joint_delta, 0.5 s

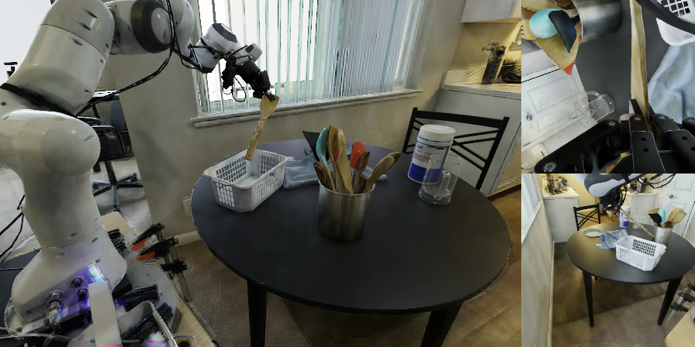R joints 26 41 0 -64 -47 83 41, 685 102 315, 4 -79 -61, 20 60 -77, 4. Camera 15 -583 492, 59 67 -45, 74 -67 -2

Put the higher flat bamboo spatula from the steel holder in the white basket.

R503515508503515498511496
